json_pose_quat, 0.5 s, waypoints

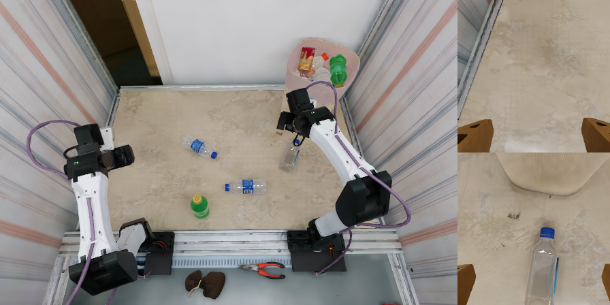R 370 -253 209, 53 -18 -83, -31 -95 1, 92. L 231 377 238, 54 17 -83, 30 -95 0, 63. Camera -166 0 962, 49 0 -87, -1 -100 -1
{"right": {"position": [0.370, -0.253, 0.209], "rotation": [0.052, 0.945, -0.149, 0.288], "gripper": 0.092}, "left": {"position": [0.231, 0.377, 0.238], "rotation": [0.045, -0.945, -0.144, -0.290], "gripper": 0.063}}

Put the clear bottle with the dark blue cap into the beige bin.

{"right": {"position": [0.322, -0.247, 0.115], "rotation": [0.060, 0.944, -0.215, 0.244], "gripper": 0.093}, "left": {"position": [0.230, 0.377, 0.237], "gripper": 0.064}}
